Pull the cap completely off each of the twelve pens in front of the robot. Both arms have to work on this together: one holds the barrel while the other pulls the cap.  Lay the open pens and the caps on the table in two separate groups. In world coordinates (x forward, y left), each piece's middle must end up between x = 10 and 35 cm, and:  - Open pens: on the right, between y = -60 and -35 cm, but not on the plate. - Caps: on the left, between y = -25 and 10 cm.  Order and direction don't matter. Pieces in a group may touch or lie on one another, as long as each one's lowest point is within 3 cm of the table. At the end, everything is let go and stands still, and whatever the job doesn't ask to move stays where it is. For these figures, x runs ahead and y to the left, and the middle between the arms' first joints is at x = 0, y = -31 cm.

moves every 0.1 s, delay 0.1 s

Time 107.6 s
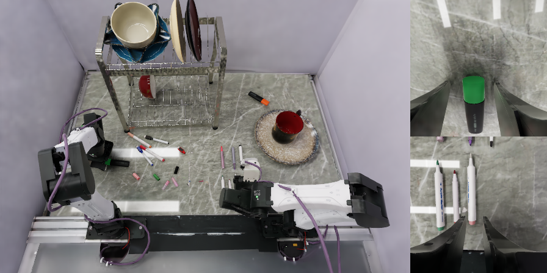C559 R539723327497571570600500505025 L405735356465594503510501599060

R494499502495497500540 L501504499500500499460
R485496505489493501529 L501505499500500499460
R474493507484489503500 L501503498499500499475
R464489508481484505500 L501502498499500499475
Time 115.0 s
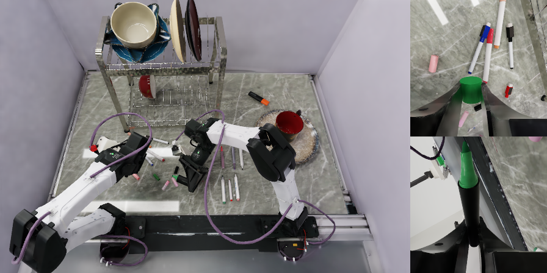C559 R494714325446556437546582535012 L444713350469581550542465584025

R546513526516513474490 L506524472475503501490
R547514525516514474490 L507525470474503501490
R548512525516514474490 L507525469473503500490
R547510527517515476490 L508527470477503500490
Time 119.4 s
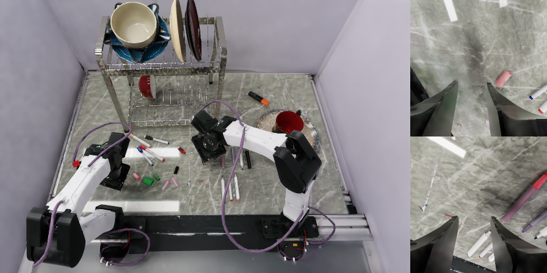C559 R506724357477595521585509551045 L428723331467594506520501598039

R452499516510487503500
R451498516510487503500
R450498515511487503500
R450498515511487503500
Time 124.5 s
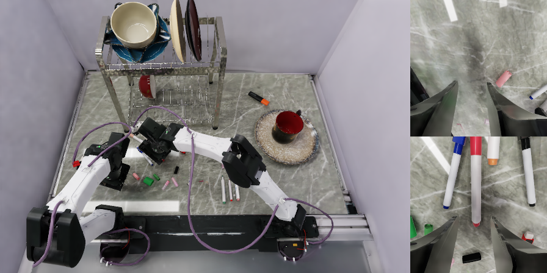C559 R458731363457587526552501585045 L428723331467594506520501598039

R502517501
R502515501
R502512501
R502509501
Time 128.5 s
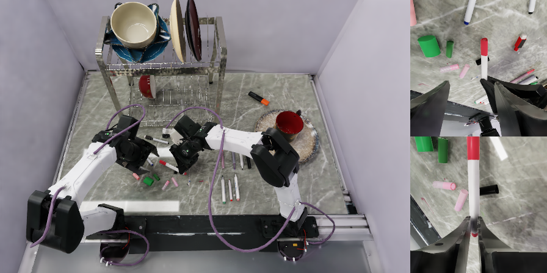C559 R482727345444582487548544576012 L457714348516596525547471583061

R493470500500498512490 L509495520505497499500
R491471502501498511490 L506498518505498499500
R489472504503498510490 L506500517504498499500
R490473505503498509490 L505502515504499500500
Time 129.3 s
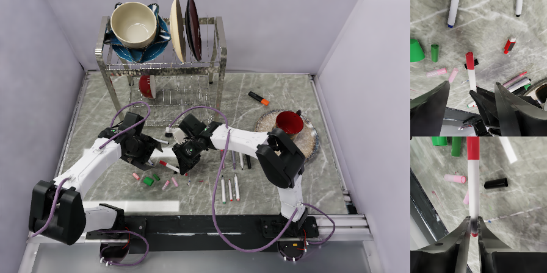C559 R482723344439577484544550574012 L460714353516595528545468583061

R495490504502499503490 L502501506
R496497503 L502501506
R497499502 L502501505
R499501501 L501500504
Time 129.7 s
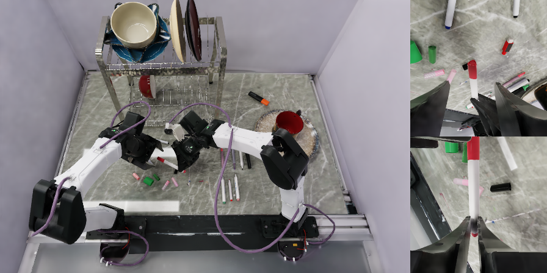C559 R481719345435574485541551576012 L461715354516595528545467583061

R500503500 L500499503
R501505499
R501505499
R502505499
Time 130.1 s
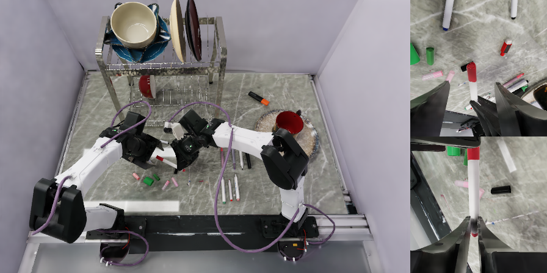C559 R480718345435574486540550576012 L461715354516594529545467583061

R502505499
R502505499
R501505499
R501505499
R501504499
R501503499
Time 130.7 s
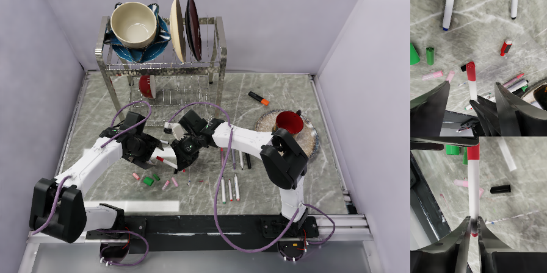C559 R481719345435575485541551576012 L461715354516594529545467583061

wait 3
R500500500 L504510501501498501500
R500498500501500501490 L507521503501496502500
L506525505501496502500
L504527503500497501500
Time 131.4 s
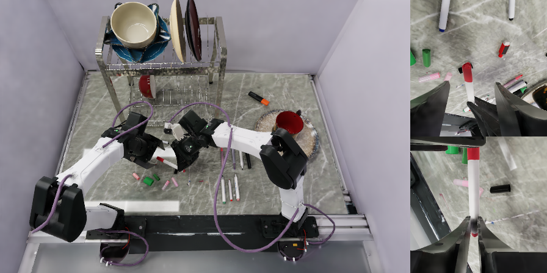C559 R481719345436575485541551576012 L462718355514594530544467583061

L500519503501497501460
L500513503502498500460
L500509501501499500460
L500508498500499500477
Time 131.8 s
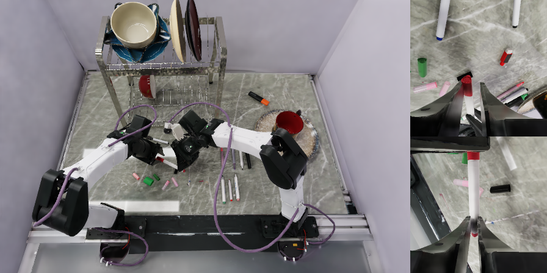C559 R481719345436575485541550576012 L463721357513594531543466584020

L500505498500500500483
R500498499 L500502497500500500490
R500498498 L500503497500500500490
R500498498 L500502497500500500490
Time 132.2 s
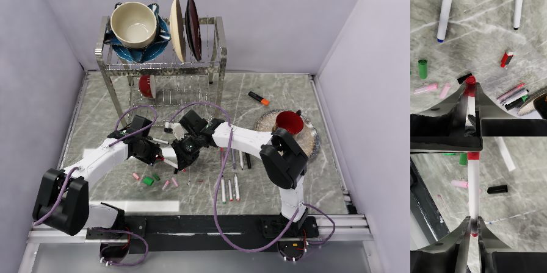C559 R481720346435575486541550576012 L462722357513594531543467584011

R505498494497500498490 L497500499501499501490
R509498491495500496490 L493498502502498503490
R521500481490500490490 L484492508504495507490
R533501471485500484490 L474486515507492511490
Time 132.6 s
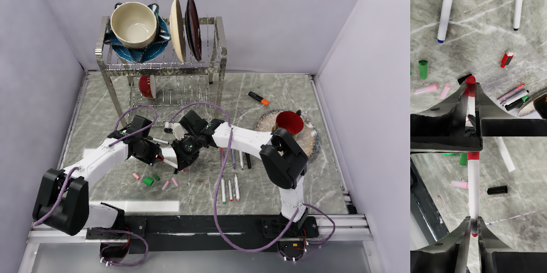C559 R481720346435575486541550576012 L462722357512594531543467584011

R543502462481500479490 L465482520510489515490
R553504455477500474490 L456480527513486519490
R558508455480500477490 L454482529512489515490
R554504463487500486490 L457488522507493510490
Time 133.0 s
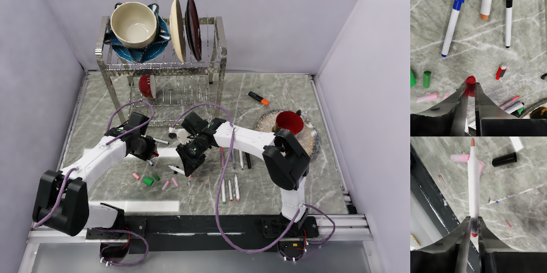C559 R489720339446581476548553570012 L455719361500593537540467585011

R550502471495506488490 L459496511498502507490
R542497481502511488490 L464501502491510505490
R535497492507517486490 L470506491485516504490
R534502497510521484490 L476512478481520502490
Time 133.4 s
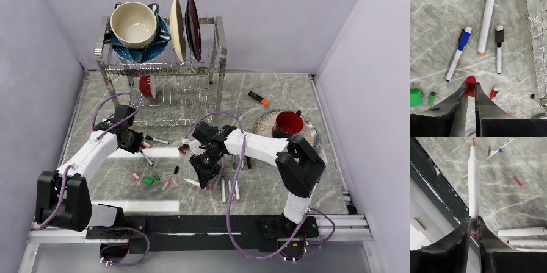C559 R505720328455586475558550565012 L440717367491593535539471587011

R534507500511523483490 L480514469479522500490
R534509500512523483490 L482514465479523499490
R532508502513524484490 L482513466479523498490
R533507504514525485490 L483513467479523497490
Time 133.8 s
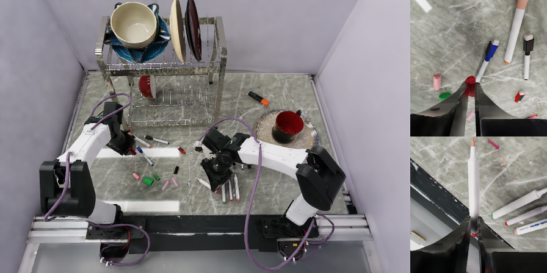C559 R515722326464593491575535556012 L433722360494598518553488584011

R533507504515526486490 L483516468481521496490
R534507504516526487490 L483518468484518495490
R534507505517527488490 L488523473489514496490
R534506506517527488490 L493529477493510496490
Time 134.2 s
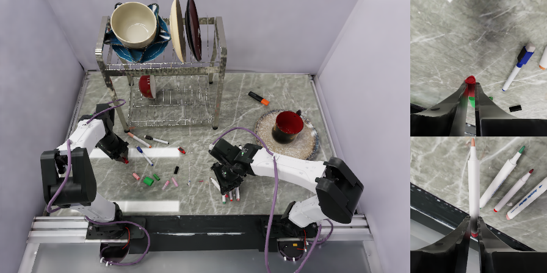C559 R524723324473596509588520544012 L425726355496600505564499577011

R535506507518527489490 L500530481494507496490
R536506507519527490490 L503525488496505497490
R539507505519527491490 L504517496499503497515
R540506506520527491490 L506512497500502497515
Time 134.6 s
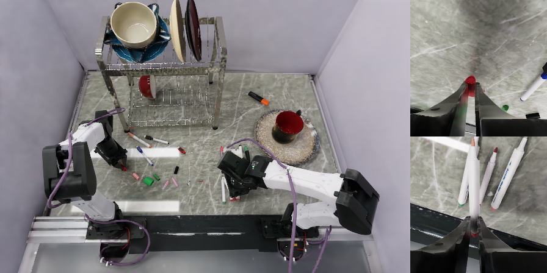C559 R532725323482594528596510527012 L425733352497600501567502574012

R541508506519526492490 L506509495499502497513
R543510506518524492490 L506507492498502497500
R539519506514518492490 L506500491497502497500
R533525507510513493490 L506492490497502497500
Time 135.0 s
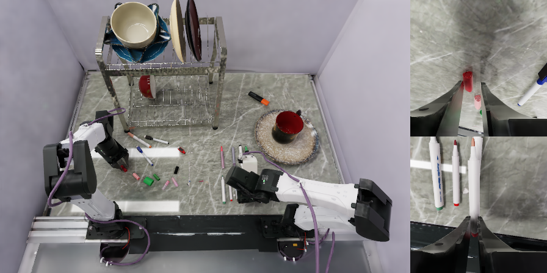C559 R540727322489590542599506512012 L424734353496600502567501574025

R522523508507509494490 L506482491499502499500
R510518510506506496490 L506471494503503502500
R501509512507505498514 L509469503509504507505
R499507511506504497514 L512471510514504511505
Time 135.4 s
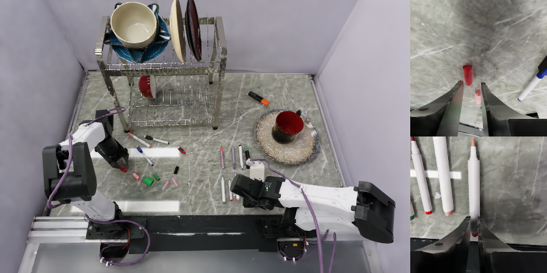C559 R545734322494589545600504507012 L426729353495600505569499572026

R503506509505504496513 L512481515515503514500
R505503509505504496500 L511489518516501516500
R506497508505504495500 L508495522517499517500
R507492507504504495500 L507498523519499518500
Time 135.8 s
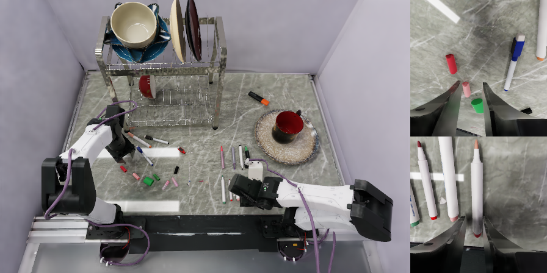C559 R544735322493589546600505506024 L431724358485597519574499567029

R508480507504503494500 L505500523520498519500
R508469507504503494500 L504500525521498519500
R506465508505503495500 L503502527522498519500
R508469507504503495500 L503504528522498519500
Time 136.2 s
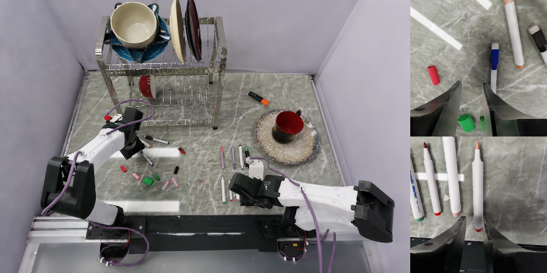C559 R543729323492588546600506505025 L436725365469588537577500564029

R512482505503503493500 L500512523516497515500
R513490505503503492500 L497517517510496510500
R511494506503503493500 L494518512507495506500
R509494507504503494500 L495515508505496504500
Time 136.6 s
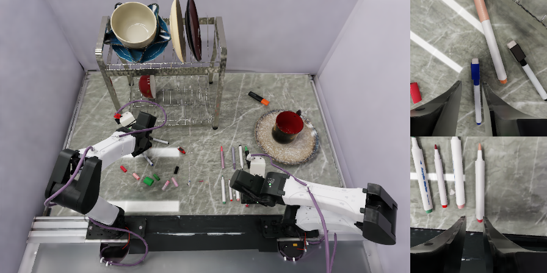C559 R544726322493589546600505505025 L438728371461580546577501563029

R507493507504503495500 L496512505504497503500
R506493507504503495500 L495511503503498502500
R505494507504503495500 L495512500502498502500
R504497506503502496500 L495513498501498502500
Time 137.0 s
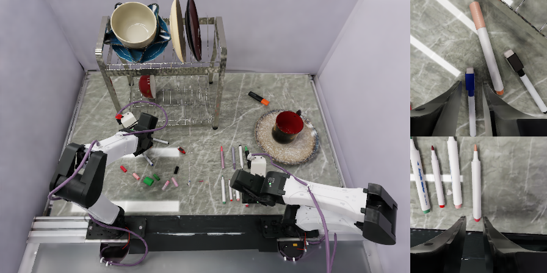C559 R545725323495588547600503504025 L438731373460578548576499564029

R504500503502501497500 L495514497
R502501501 L495512496
L494509496
L494506496
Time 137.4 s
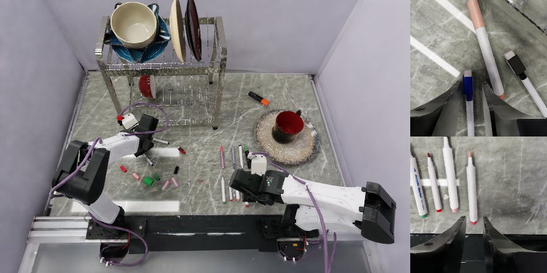C559 R546724324499587549600499503025 L438734374460578548576499565029

L494505495
L495505494
L495505494
L495504495
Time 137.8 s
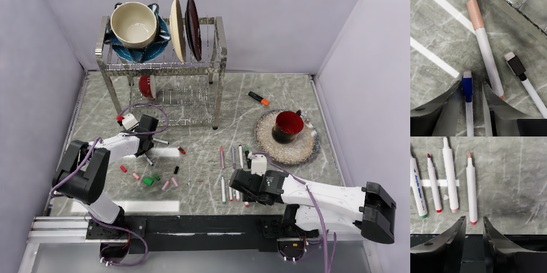C559 R546724325499587549600499503025 L438735373459577548576500565029

L496502498
L497502497
L499502497
L500502497
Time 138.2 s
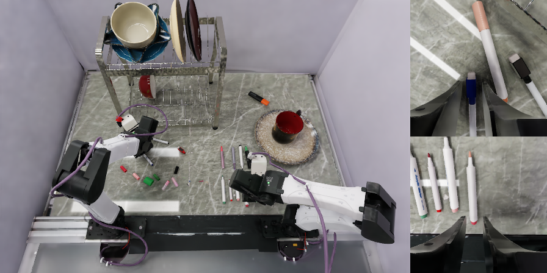C559 R546724324499587549600499503025 L437734374458576549575500566029

L500502497
L500502497
L500502497
L501502497
L500502497
L500502497
L500502497
R496500501499500503533 L501502497499501500471
